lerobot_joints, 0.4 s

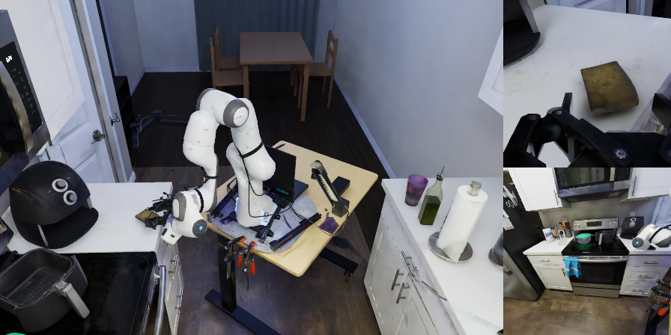R joints -11 10 1 -151 -86 113 -7, 336 -278 51, -11 -92 -37, -96 19 -19, 88. Camera 1107 802 1160, -67 -48 -56, -58 81 0
{"j1.pos": -11.0, "j2.pos": 10.1, "j3.pos": 0.9, "j4.pos": -151.2, "j5.pos": -86.0, "j6.pos": 112.9, "j7.pos": -6.6, "grip.pos": 100}

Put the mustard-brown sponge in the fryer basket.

{"j1.pos": -8.2, "j2.pos": 5.8, "j3.pos": -0.1, "j4.pos": -158.9, "j5.pos": -96.2, "j6.pos": 109.2, "j7.pos": -14.2, "grip.pos": 100}
